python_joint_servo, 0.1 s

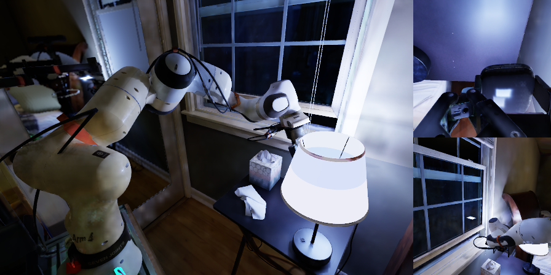R joints 34 63 -50 -78 23 129 70, 748 -98 179, 5 -43 -90, 98 18 -3, 63. Camera 38 -446 686, 49 74 -46, 81 -58 -7
arm.servo_j([0.597, 1.093, -0.877, -1.368, 0.406, 2.244, 1.219])
arm.gripper.move(0.063)

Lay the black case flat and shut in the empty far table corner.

arm.servo_j([0.533, 1.132, -0.843, -1.351, 0.427, 2.311, 1.187])
arm.gripper.move(0.023)
